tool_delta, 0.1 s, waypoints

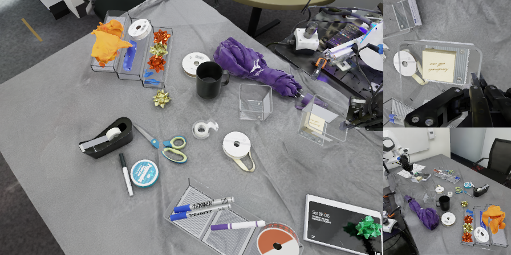R 382 598 314, -31 95 9, 89 32 -33, 3. Camera 777, 0 89 46, 100 0 0

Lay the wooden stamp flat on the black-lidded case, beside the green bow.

R494464453548508509497
